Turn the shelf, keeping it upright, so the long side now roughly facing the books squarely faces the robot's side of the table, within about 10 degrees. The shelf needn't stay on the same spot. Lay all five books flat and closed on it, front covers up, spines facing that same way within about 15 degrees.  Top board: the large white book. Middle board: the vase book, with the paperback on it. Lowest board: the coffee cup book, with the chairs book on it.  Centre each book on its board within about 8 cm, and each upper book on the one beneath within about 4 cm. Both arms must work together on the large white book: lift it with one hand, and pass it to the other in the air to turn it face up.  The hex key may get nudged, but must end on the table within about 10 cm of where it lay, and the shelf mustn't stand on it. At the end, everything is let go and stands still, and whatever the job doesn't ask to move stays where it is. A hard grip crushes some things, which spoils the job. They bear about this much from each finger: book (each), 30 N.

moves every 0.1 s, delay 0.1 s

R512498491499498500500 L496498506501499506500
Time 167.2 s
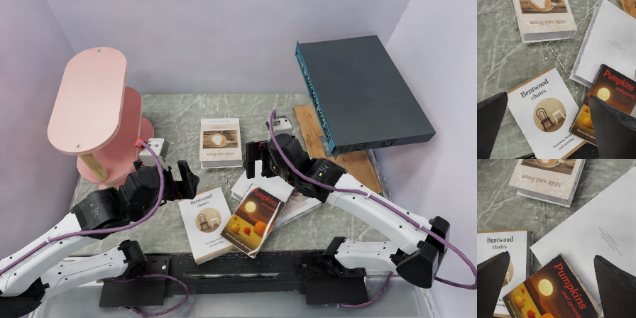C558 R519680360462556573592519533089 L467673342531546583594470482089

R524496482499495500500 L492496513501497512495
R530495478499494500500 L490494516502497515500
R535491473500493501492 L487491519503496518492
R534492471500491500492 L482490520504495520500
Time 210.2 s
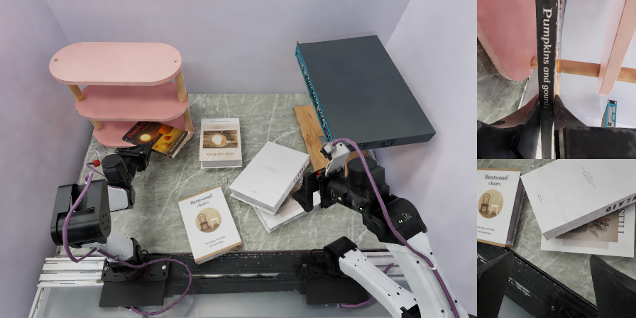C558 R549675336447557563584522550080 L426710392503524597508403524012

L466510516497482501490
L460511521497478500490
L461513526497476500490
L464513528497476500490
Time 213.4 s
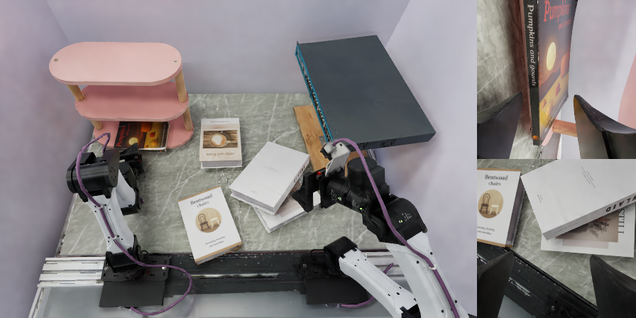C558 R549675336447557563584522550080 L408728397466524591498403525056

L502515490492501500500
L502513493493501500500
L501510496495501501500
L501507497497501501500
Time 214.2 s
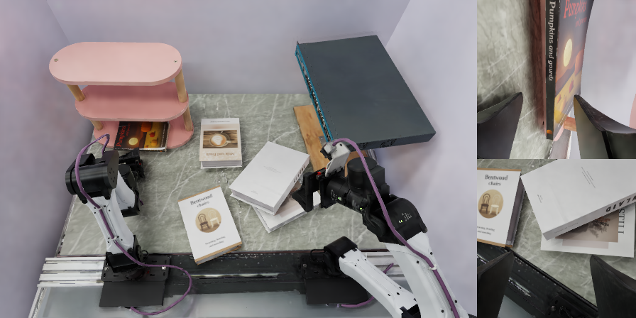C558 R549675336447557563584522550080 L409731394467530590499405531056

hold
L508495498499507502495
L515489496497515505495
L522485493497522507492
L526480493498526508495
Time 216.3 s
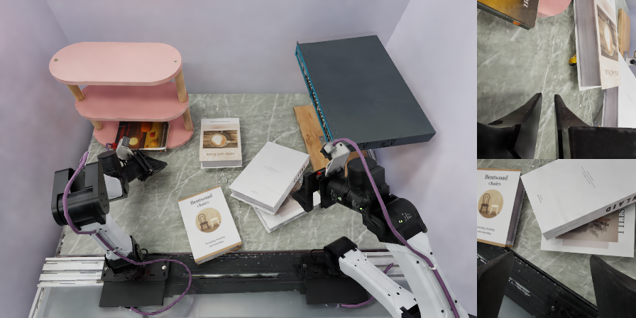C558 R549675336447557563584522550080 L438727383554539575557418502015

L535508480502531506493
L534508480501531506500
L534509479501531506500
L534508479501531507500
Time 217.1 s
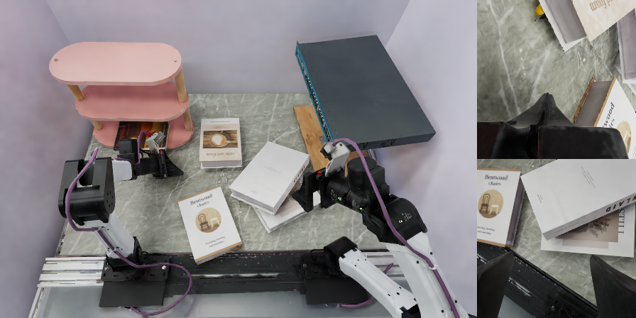C558 R549675336447557563584522550080 L455730376577548541562432462000

L531498480500527508500
L527498481499523507500
L521500483498519507500
L512503486496512506500
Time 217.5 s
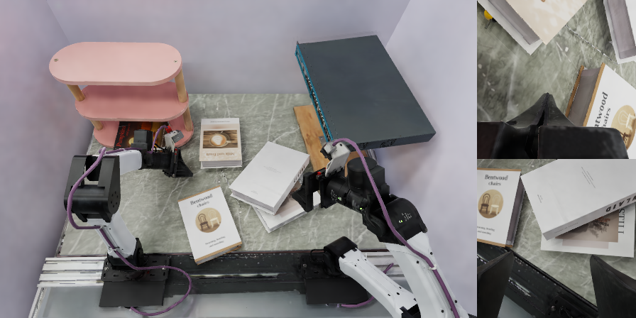C558 R549675336447557563584522550080 L465727373582552524555440443000

L510504488496510505500
L509503490496508505500
L510501492497509505500
L511500493498509505500
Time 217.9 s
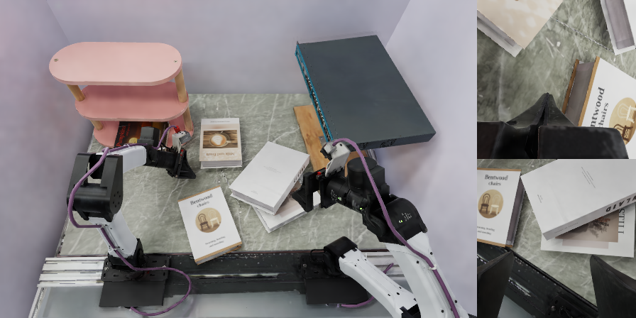C558 R549675336447557563584522550080 L467727371581556516552443437000

L511500493497509505500
L510500492497508505500
L508502492496506504500
L505502493496504502500
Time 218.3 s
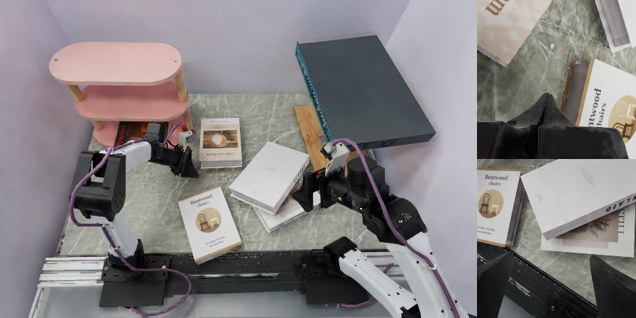C558 R549675336447557563584522550080 L470726371580559511549447431000

L503503494495502501500
L503502495496501501500
L503502496496501501500
L503501496496501501500
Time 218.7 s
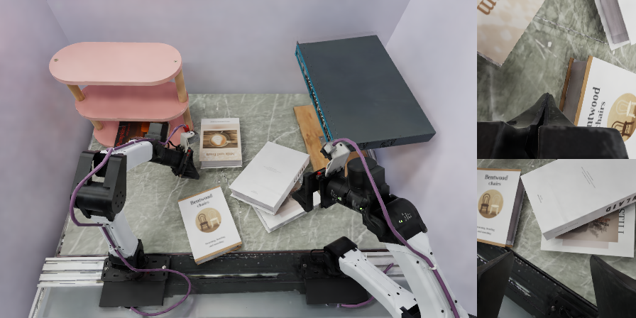C558 R549675336447557563584522550080 L471726370579560510549447431000

L503501497496501500500
L502501497497501500500
L501501498
hold
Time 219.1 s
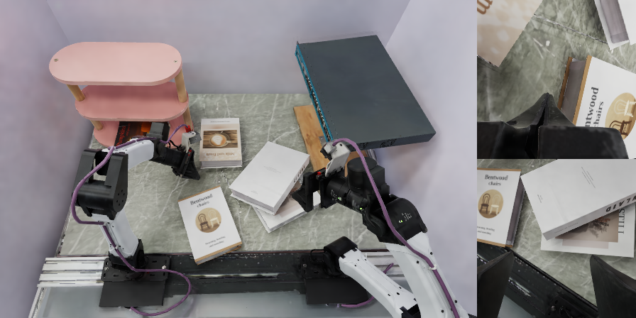C558 R549675336447557563584522550080 L471727370579561507549445432000

hold
hold
hold
L509496499502507503500
L518493498504514506500
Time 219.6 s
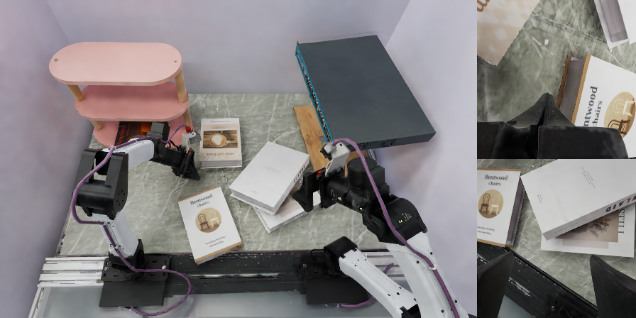C558 R549675336447557563584522550080 L471727369579561506549445432000

L525491497505521510500
L526492494505523512500
L516513488502518511500
L507532483500512509500
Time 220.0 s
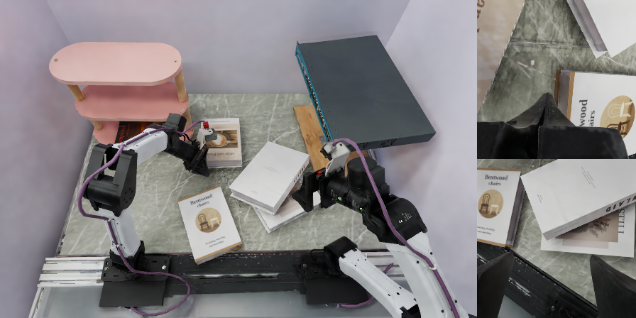C558 R549675336447557563584522550080 L481723371575566496536453420000

L500538475498506507500
L499534471498502505500
L503520469
L507508472503499501500
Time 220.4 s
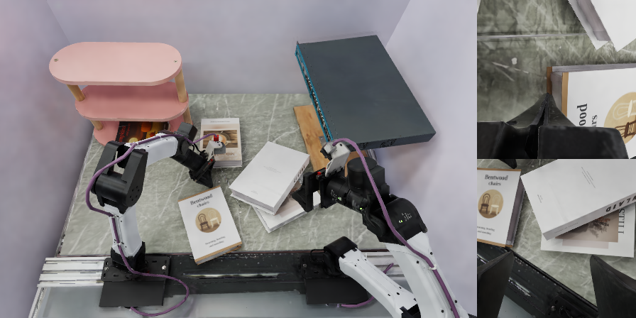C558 R549675336447557563584522550080 L483733362570570486532452418000

L509496473505498499500
L510490475506497498500
L506478491505496498500
L501470506503496499500
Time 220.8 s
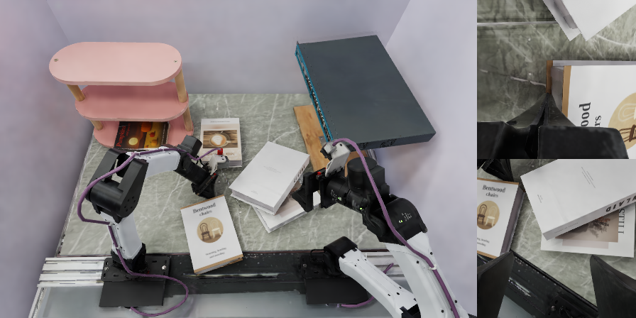C558 R549675336447557563584522550080 L486734352569571485530453417000

L496463519502496500500
L494458522501496500500
L493470516497491497516
L493485507493486493516
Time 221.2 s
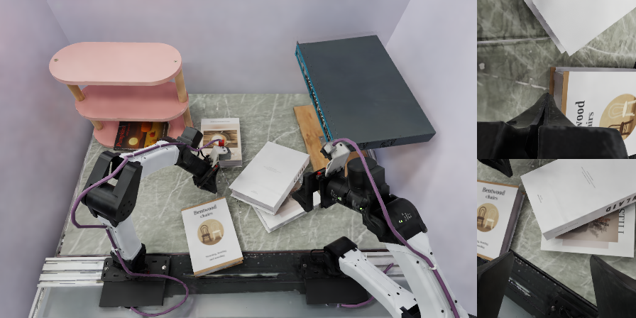C558 R549675336447557563584522550080 L487725357570570489531455416000

L495495500489483489531
L500496499488480485518
L504491503489479483528
L507486507491478481517
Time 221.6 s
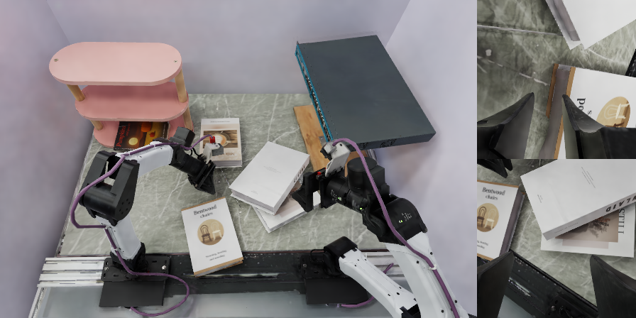C558 R549675336447557563584522550080 L484727357575566492541445427034

L508482509493478480528
L507481509493478480517
L506478508493479480528
L505476508492480480517
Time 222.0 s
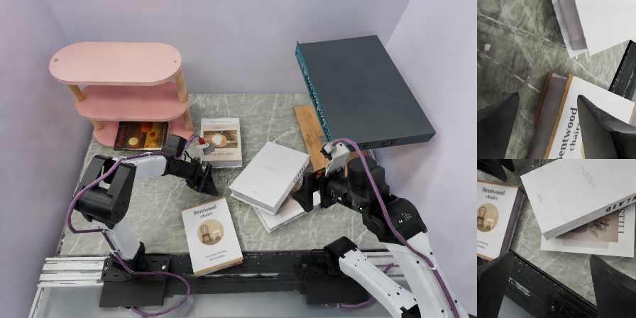C558 R549675336447557563584522550080 L485728357583556502547432443066

L505475507491481479519
L505475506490483478508
L508476504489484477506
L511475503489486477500
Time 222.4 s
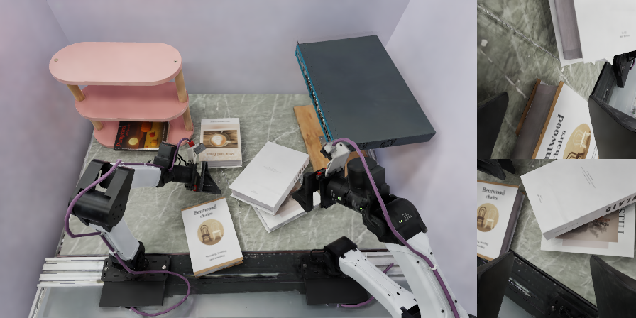C558 R549675336447557563584522550080 L486726357589544512545420461087

L509478504493490482500
L509481504494493486500
L508485502495494489500
L509489498494495490500
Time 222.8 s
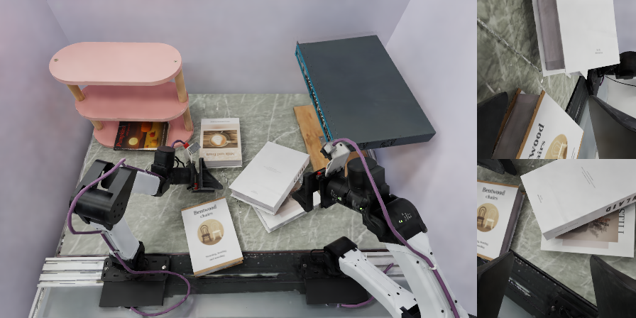C558 R549675336447557563584522550080 L488722358593532518536411473088

L509492494493496491500
L510493495493496492500
L507493498495496493500
L504494499498496495500
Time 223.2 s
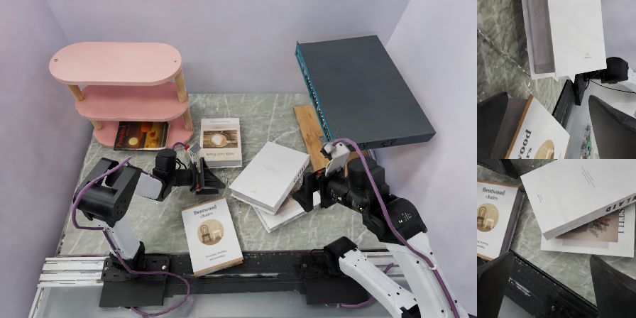C558 R549675336447557563584522550080 L491721357594528518531407481088

L501495501499497497500
L500496501500497498500
L499497501501497498500
L499497501501498498500
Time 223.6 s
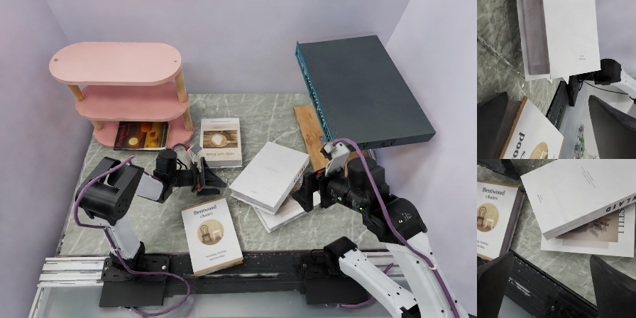C558 R549675336447557563584522550080 L492720357595526519529406484088

L499498501
hold
hold
hold
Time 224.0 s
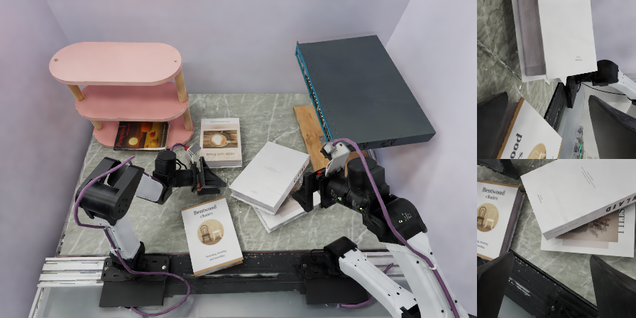C558 R549675336447557563584522550080 L492719357595524520527405483088

hold
hold
hold
L510505502
L520509504
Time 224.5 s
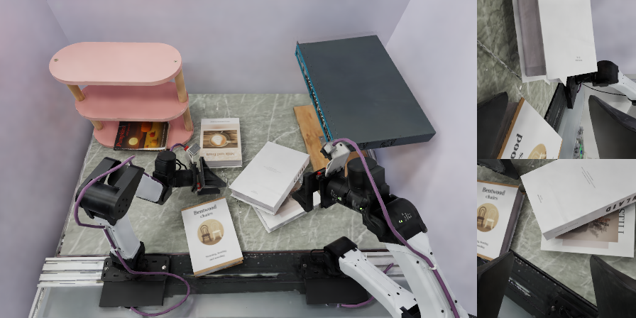C558 R549675336447557563584522550080 L492720357595524521527405483088

L530511506
L535506509
L536499515505499498500
L535496518505498498500
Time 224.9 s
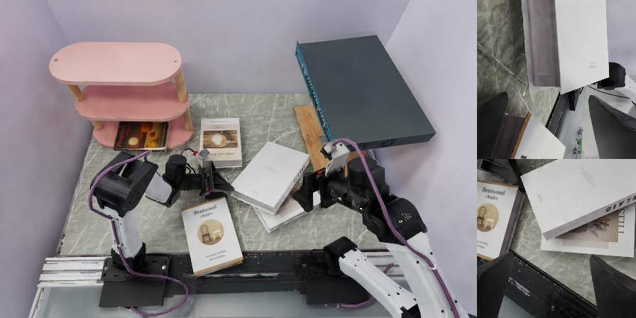C558 R549675336447557563584522550080 L499726356595527518529405487088

L535497517505498498500
L536498516504498498500
L525492514501497495492
L514486513498496493492
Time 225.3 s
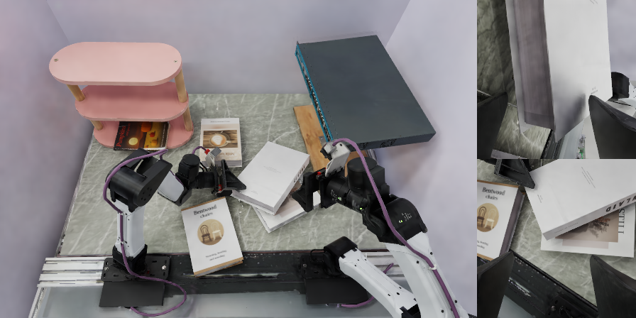C558 R549675336447557563584522550080 L509727359595526518529405485087

L505479513496496491484
L502476512495496490484
R492499501499504507500 L501476511494497490484
R485498502498508514500 L500475510494497490484
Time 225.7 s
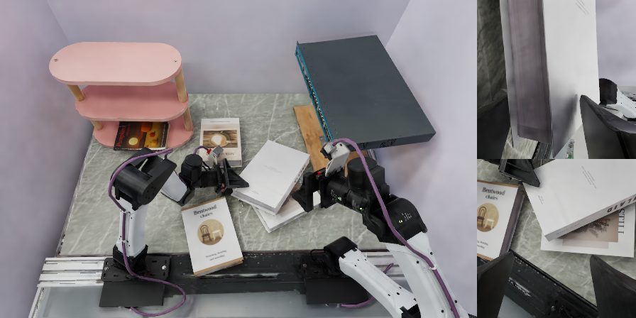C558 R549675336447557563584522550080 L511725360595522520524403492067

R478496503498511521500 L500475508494498489484
R476494505498514525500 L500475507494499489484
R477490509498517527500 L500465505496500491484
R477487512498518528500 L500455503498501493484
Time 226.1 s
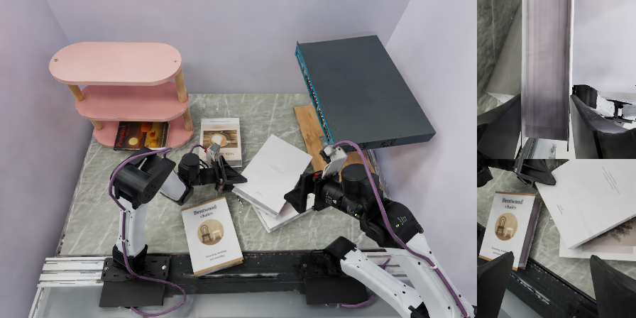C558 R543676334442550564582537545080 L511721363596516523517401501045

R478486513498519529500 L500444502501501495484
R478486514499519530500 L498433502503501495484
R482486513499518528500 L490432505505499495484
R485485514499518526500 L482439507504496495492
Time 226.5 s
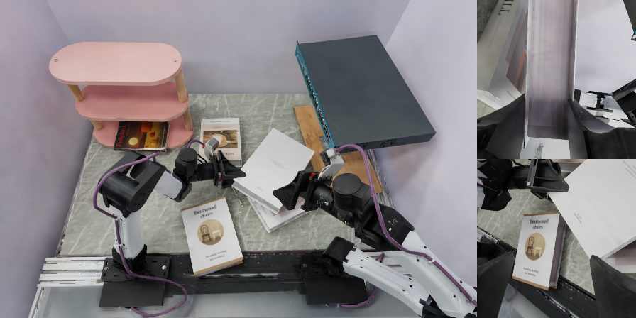C558 R535675335439539569575556534080 L510710363596514524514401503039

R488484514499517524500 L477446509503495496492
R488486512499516523505 L474449509502494495492
R489488511499515522505 L472451506502494495490
R489489510499514522500 L471452504502494495490
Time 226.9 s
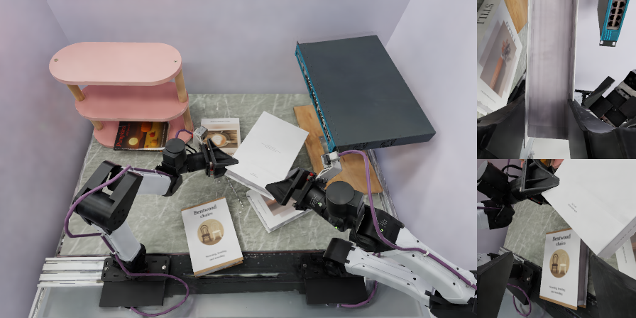C558 R530674336441530575566571524083 L503696367594510532510401502039

R490488511499515522500 L470453502502494495490
R490489510499515522500 L470453502502494495490
R490489510499514521500 L471454501502495495490
R489492510498514520500 L471454501502495495490
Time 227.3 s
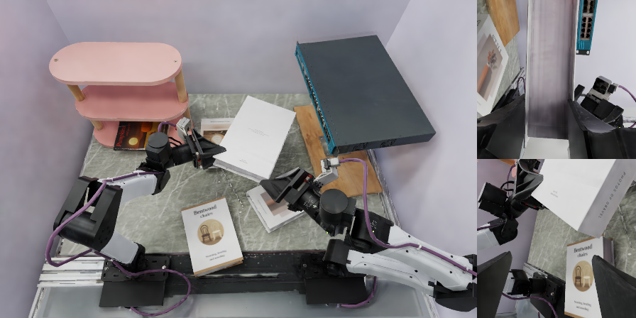C558 R526672337443520579554582518085 L493684370591506541506400501039

R490494510498514519500 L472454501502495495490
R491495509498513518500 L475454501503495495490
R494495508499511515500 L481458500504497496490
R493494508498513519500 L490465499504499497490
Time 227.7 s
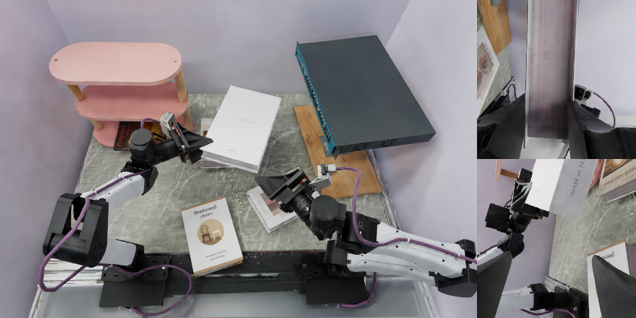C558 R522671338447513584542590512085 L484676372587504549502400504039

R489494507498514522500 L496472497505501498490
R486497505497514523500 L499477496505502498490
R488497506497514522500 L500478496505502499490
R493493507497514522500 L500477496506502499490
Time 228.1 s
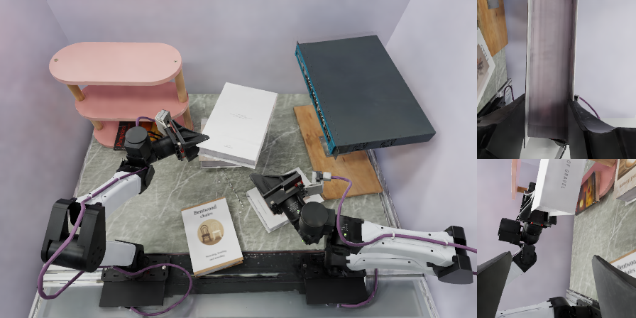C558 R517671339453507588528596507085 L483674372587504550501400505039

R499491507498511518500 L500477496506502499490
R500493505498510516500 L499478496507501498490
R500496504498509514500 L499485497506501499490
R497500503498509513500 L499494499
